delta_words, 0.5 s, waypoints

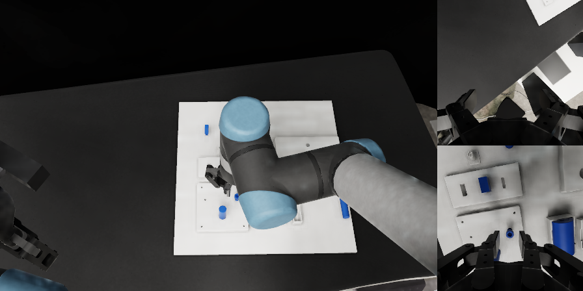R 40 838 348, 0 100 0, 99 0 -16, 28. L -270 584 164, 2 100 1, 86 -1 -50, 85. Camera 900, 0 88 48, 100 0 0

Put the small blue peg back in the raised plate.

R right 1 down 20 near 2 tipaway 0 open 1
